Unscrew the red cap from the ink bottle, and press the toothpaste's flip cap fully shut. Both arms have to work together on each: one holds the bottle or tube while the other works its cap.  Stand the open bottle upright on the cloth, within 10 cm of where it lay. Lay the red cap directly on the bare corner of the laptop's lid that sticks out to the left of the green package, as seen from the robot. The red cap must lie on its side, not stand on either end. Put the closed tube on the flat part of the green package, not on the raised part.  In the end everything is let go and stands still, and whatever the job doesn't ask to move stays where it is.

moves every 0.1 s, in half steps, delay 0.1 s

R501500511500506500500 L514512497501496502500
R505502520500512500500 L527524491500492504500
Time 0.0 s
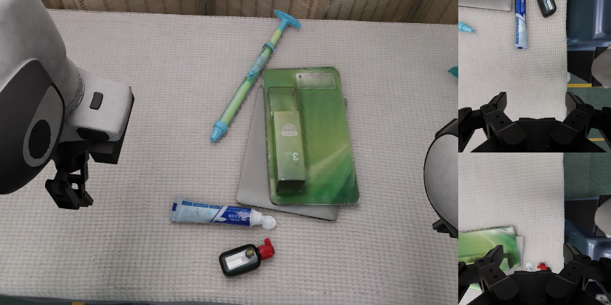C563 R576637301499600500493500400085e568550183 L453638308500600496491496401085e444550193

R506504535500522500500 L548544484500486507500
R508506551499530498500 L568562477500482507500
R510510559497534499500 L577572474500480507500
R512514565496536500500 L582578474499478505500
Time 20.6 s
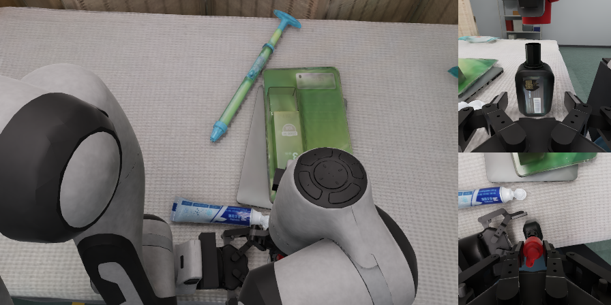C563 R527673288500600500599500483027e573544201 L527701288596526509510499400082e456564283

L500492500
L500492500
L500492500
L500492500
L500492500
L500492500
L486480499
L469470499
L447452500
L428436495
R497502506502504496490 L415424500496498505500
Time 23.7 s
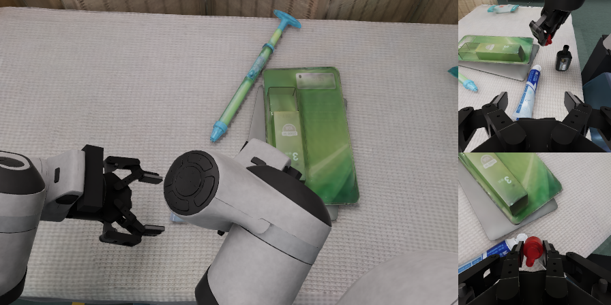C563 R522673306535592520578483440027e558543219 L473667307577562511513501401082e448543220

R484516532508524486490 L402480526492494523500
R484516525504518491490 L418482522493494520500
R481518527504518491490 L416480523493492520500
R482518529506520490490 L414478519493494520500
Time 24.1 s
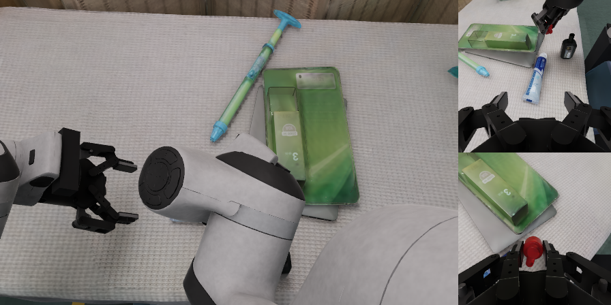C563 R521673311544587522569482430027e557544230 L461665312571570511514501401082e448543219

R483516531507524489490 L405476522491494521500
R482518522504518491490 L419480519494494517500
R481520523504518491490 L417480520492494518500
R481520523506520490490 L413480517492494518500
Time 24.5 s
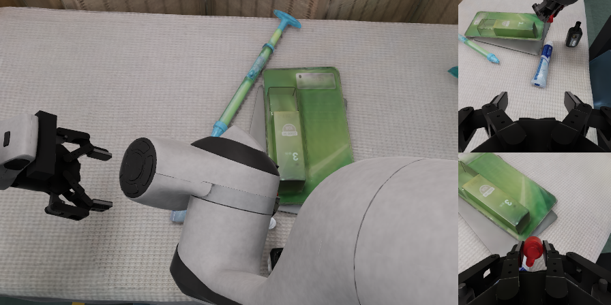C563 R520673315552583522561483423027e556546238 L451662315565575512515502401082e448543220

R478518526506522487490 L404480521490494519500
R478518517504516491490 L418484517490494515500
R474520524505520488490 L417486520488494516500
R477520529507524484490 L411490521488494519500
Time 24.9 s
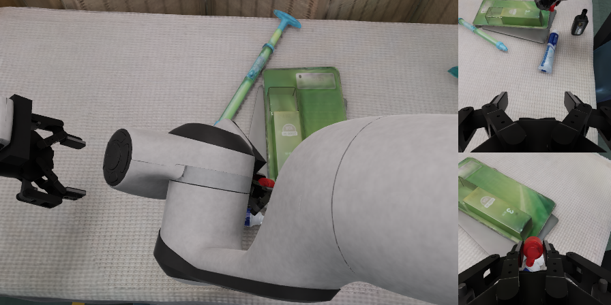C563 R519673319559578521551484416027e555549248 L440658319558581513516504401082e448543220

R479520528507522484490 L420494521488496516500
R475526533509526483490 L428498518489496513500
R473528538512532481490 L439502514489496509500
R475532544515536478490 L454508508488496507500
